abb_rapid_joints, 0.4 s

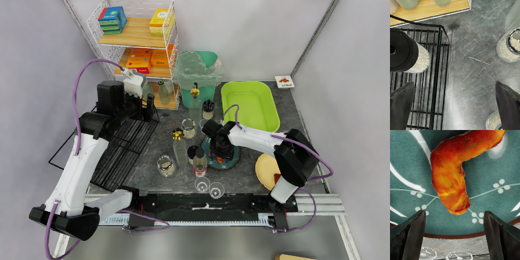R joints 45 100 64 -50 9 57, 203 -84 42, 17 -4 -99, -20 -98 1, 59. L joints -14 64 76 -46 0 6, 309 232 307, 81 -21 -55, -29 -95 -7, 82. Camera -114 17 859, 50 2 -86, 0 -100 -2
T_ROB_R: MoveAbsJ [45.2,100.4,64.2,-49.8,9.1,57.3], vmax, fine, tool0;
T_ROB_R: g_MoveTo 58.8;
T_ROB_L: MoveAbsJ [-14.1,64.3,76.0,-45.8,-0.2,5.7], vmax, fine, tool0;
T_ROB_L: g_MoveTo 82.2;

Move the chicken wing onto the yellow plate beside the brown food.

T_ROB_R: MoveAbsJ [44.8,101.3,60.9,-45.8,9.0,57.2], vmax, fine, tool0;
T_ROB_R: g_MoveTo 58.0;
T_ROB_L: g_MoveTo 83.1;
